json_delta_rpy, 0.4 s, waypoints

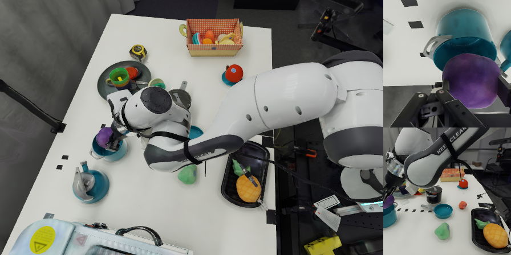R 882 -4 151, 59 0 -81, 1 100 0, 62. Camera 563 245 832, 7 -43 -90, -99 -16 0

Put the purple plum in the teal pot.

{"arm": {"position": {"x": 30.1, "y": -0.3, "z": -13.1}, "rotation": {"roll": 0.0, "pitch": 0.1, "yaw": 0.1}, "grip": 0.45}}
